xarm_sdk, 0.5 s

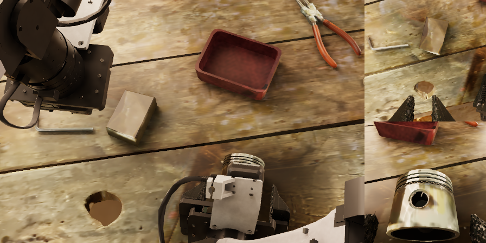R 245 -54 26, 82 -31 -47, -35 -94 2, 86. L 339 110 182, 21 -8 -98, -33 -94 0, 19. Camera -2 6 761, 44 0 -90, -17 -98 -8
right.set_servo_cartesian([244.7, -54.1, 26.2, 177.6, -61.7, -18.2])
right.set_gripper_position(773)
left.set_servo_cartesian([339.4, 109.7, 182.2, 179.8, -12.8, -19.1])
left.set_gripper_position(168)

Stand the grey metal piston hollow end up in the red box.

right.set_servo_cartesian([244.8, -53.9, 27.5, 177.9, -61.7, -18.5])
right.set_gripper_position(232)
left.set_gripper_position(173)
